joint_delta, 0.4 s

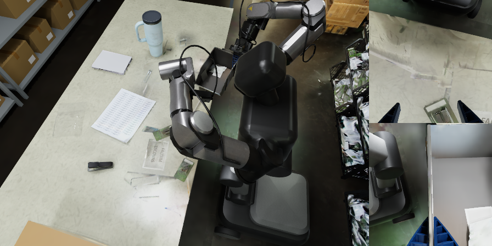R joints 113 -66 -95 -122 25 -72 -15, 139 -362 120, 16 54 -82, 96 -27 1, 3. L joints -124 42 -83 -85 -51 -89 5, 312 -7 142, -17 -4 -99, -26 97 0, 59. Camera 183 570 1021, 12 -50 -86, -97 -24 0

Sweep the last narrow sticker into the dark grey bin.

R526359462554445675670497 L500500500500500500500501
